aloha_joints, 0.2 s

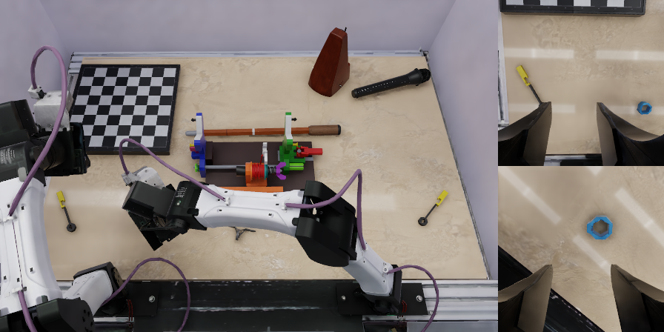R joints 75 123 103 -40 11 32, 144 187 81, 30 42 -86, 67 -74 -12, 59. L joints 18 61 69 -60 11 14, 243 361 230, 64 2 -77, 1 -100 -2, 44. Camera -165 -13 957, 48 1 -88, 0 -100 -1
[0.316, 1.057, 1.205, -1.042, 0.186, 0.250, 0.50, 1.317, 2.154, 1.805, -0.707, 0.197, 0.560, 0.67]

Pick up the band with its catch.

[0.316, 1.056, 1.205, -1.042, 0.186, 0.250, 0.51, 1.319, 2.191, 1.841, -0.756, 0.279, 0.527, 0.68]
